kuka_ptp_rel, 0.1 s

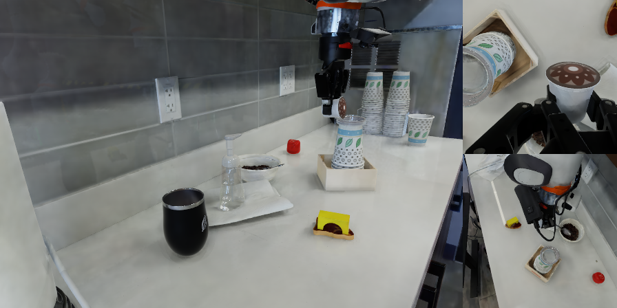R joints -1 -4 -11 -130 -1 128 -21, 503 -106 235, 1 -1 -100, -19 98 -2, 35. Camera 67 528 368, 76 -57 -31, -61 -79 -4

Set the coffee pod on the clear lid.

PTP_REL {A1 -1.28, A2 1.42, A3 -0.89, A4 1.86, A5 0.49, A6 -0.58, A7 -2.41}
GRIP(0.0)
